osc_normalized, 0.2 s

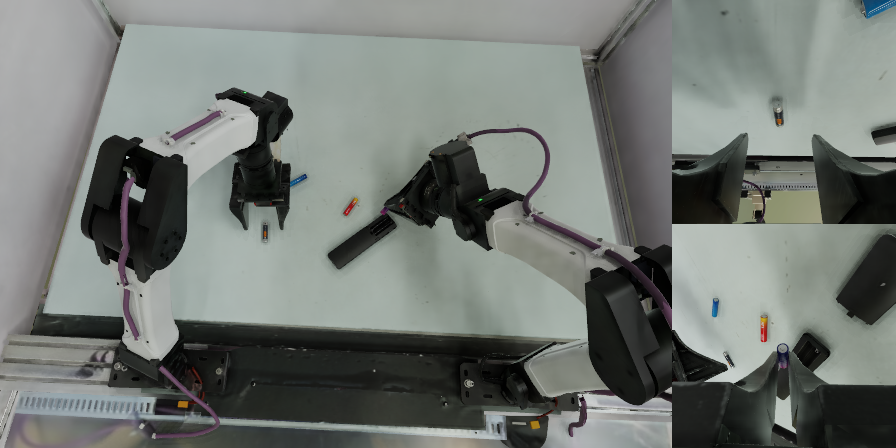R 318 -82 62, 50 40 -77, -33 -73 -60, 9. L 278 166 41, -20 -1 -98, 6 -100 0, 61. Camera -27 21 821, 36 1 -93, 5 -100 1

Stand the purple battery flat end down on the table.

[0.097, 0.061, 0.051, -0.105, -0.370, 0.196, 1.00, 0.000, 0.000, 0.000, 0.000, 0.000, 0.000, -0.34]
